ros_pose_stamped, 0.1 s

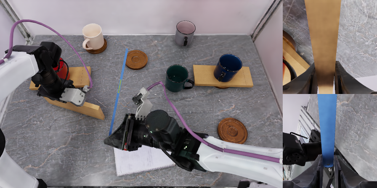R 165 91 153, 31 88 -35, 28 -44 -86, 12. L 348 320 85, 2 2 -100, -95 31 -1, 16. Camera 1 -5 718, 49 0 -87, 0 -100 -1
right_pose: {position: {x: 0.1651, y: 0.0914, z: 0.1525}, orientation: {x: -0.821, y: -0.032, z: -0.211, w: 0.529}}
right_gripper: {position: 0.0117}
left_pose: {position: {x: 0.3479, y: 0.3204, z: 0.0851}, orientation: {x: -0.589, y: 0.808, z: 0.002, w: 0.015}}
left_gripper: {position: 0.0160}

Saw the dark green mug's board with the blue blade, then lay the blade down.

right_pose: {position: {x: 0.1600, y: 0.0444, z: 0.1511}, orientation: {x: -0.863, y: -0.196, z: -0.268, w: 0.380}}
right_gripper: {position: 0.0000}
left_pose: {position: {x: 0.3442, y: 0.3241, z: 0.0769}, orientation: {x: -0.595, y: 0.803, z: 0.014, w: 0.012}}
left_gripper: {position: 0.0000}
